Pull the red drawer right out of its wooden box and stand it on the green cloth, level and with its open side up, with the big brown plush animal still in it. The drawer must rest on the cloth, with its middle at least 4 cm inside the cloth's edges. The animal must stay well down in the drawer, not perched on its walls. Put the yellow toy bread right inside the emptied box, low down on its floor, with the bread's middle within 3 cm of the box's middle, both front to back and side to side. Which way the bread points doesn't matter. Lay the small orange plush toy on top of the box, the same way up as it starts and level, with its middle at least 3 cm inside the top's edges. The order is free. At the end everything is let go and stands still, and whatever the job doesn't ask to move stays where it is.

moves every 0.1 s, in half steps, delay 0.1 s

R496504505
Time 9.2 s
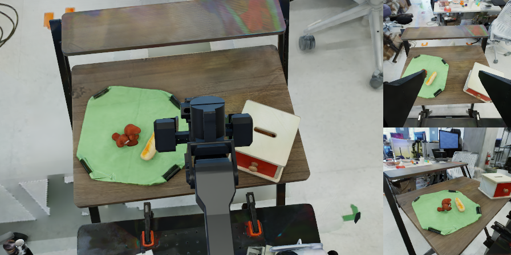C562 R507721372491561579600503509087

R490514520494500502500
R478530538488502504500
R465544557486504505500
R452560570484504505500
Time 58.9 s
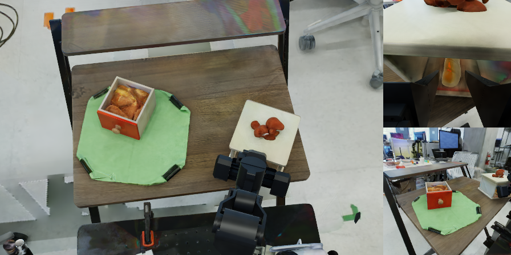C562 R545793380525553581595500470041

R494484477
R492484479
R492486479
R493486480
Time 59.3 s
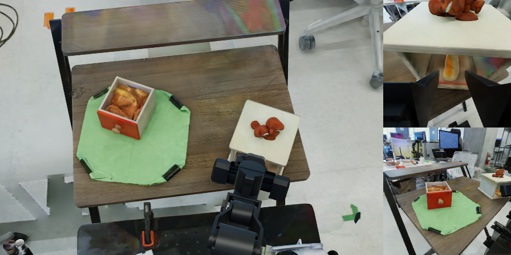C562 R543789376525553581595500470041

R493484480498500501508
R493482480500500500508
R494486477498500501510
R492486479500500500505
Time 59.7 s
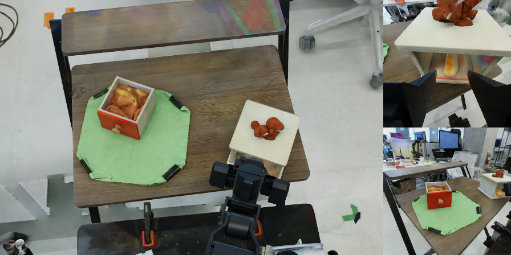C562 R542786372525554581595500470051

R493484480500500500511
R493484480500500500508
R493484480500500500513
R493484480500500500507
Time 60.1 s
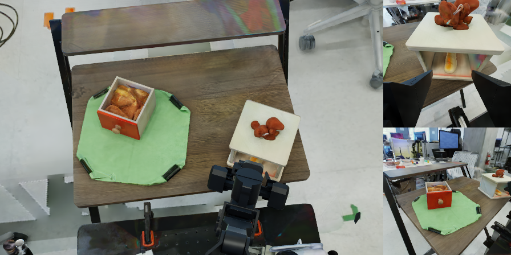C562 R541782368525554581595500470065

R494484477498500501512
R494486477498500501507
R493484480500500500513
R493486480500500500507
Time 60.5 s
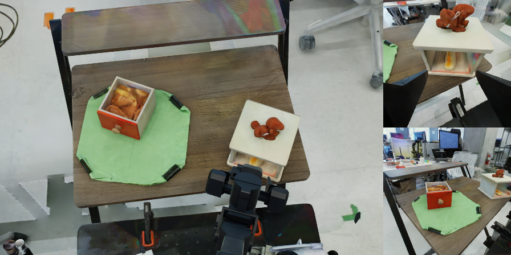C562 R540779364525554580595500470080

R496490488500500500505
R498500494
hold
hold
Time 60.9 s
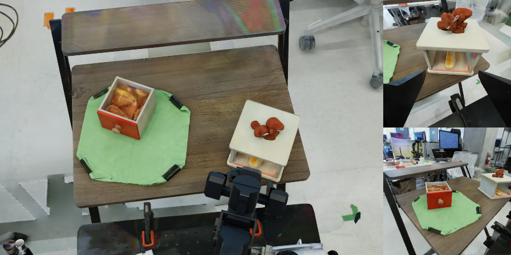C562 R539777362525554581596500470086

hold
hold
hold
hold
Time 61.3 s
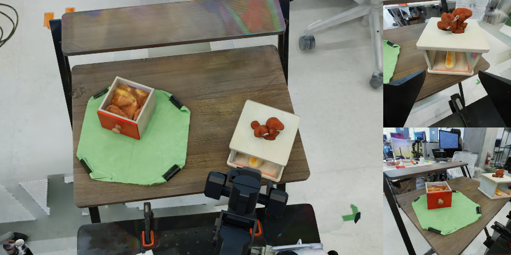C562 R539777362525554581595500470086

hold
hold
hold
hold
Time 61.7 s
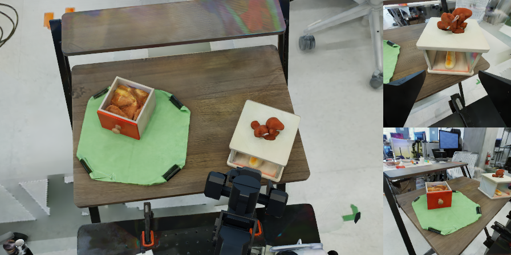C562 R539777362525554581595500470086

hold
hold
hold
hold
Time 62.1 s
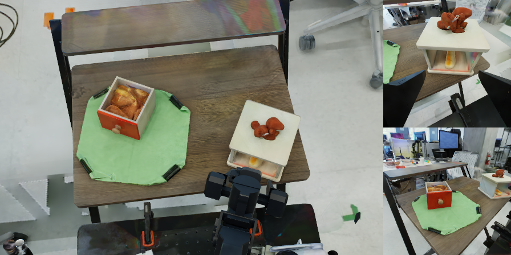C562 R539777362525554580595500470086

done
